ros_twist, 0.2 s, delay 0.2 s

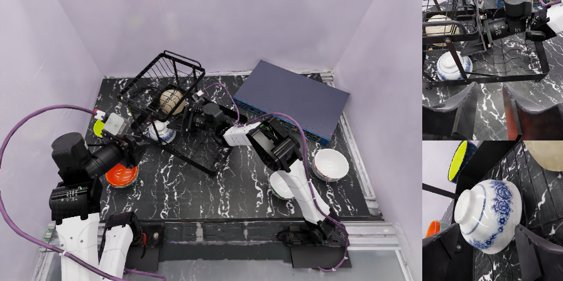R 414 190 70, 38 91 -16, 50 -35 -79, 67. L 209 232 285, 79 -54 -27, -56 -83 0, 30. Camera -126 25 850, 51 2 -86, 0 -100 -2

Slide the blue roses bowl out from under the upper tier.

right_twist: {linear: {x: -0.039, y: -0.031, z: 0.002}, angular: {x: -0.03, y: 0.04, z: 0.05}}
right_gripper: {position: 0.067}
left_twist: {linear: {x: 0.000, y: 0.000, z: 0.000}, angular: {x: 0.00, y: 0.00, z: 0.00}}
left_gripper: {position: 0.030}
